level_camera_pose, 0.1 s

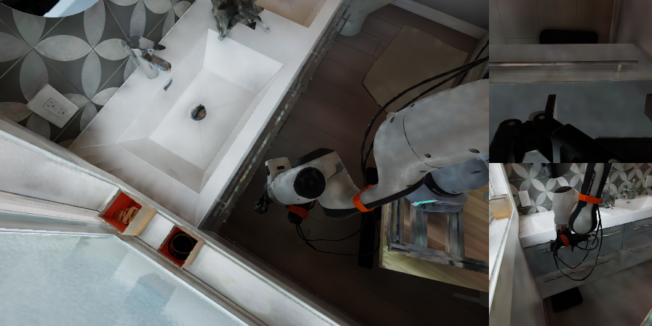R 64 853 159, -21 97 12, -52 0 -86, 88. Camera 751, -1 95 30, 100 1 0
R516713290479597512448500414088

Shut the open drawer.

done
